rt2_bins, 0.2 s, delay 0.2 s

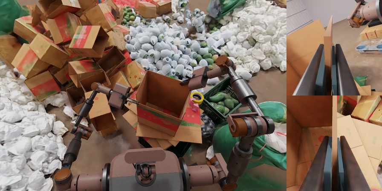R 506 -265 1134, 31 60 -74, 89 -46 -1, 3. L 400 25 1114, -47 -88 1, -78 41 -47, 3. Camera -119 12 1940, 56 -3 -83, -6 -100 -1

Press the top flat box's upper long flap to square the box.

0 127 127 128 128 128 128 176 129 127 128 128 128 128 255
